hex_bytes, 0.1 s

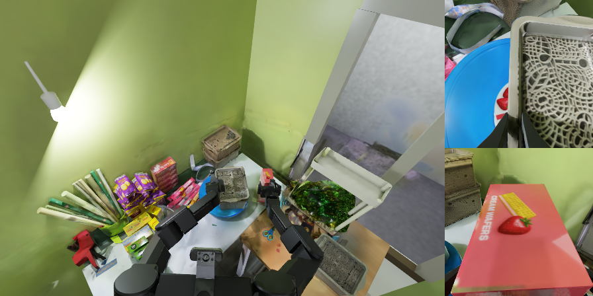R 290 1111 743, 3 26 97, 100 1 -3, 87. L -18 1106 728, 9 74 67, 98 -20 8, 12. Camera 1290, 1 73 68, 100 -1 0

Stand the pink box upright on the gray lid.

8008008008008008001F47F47FB80F81581381AFFF
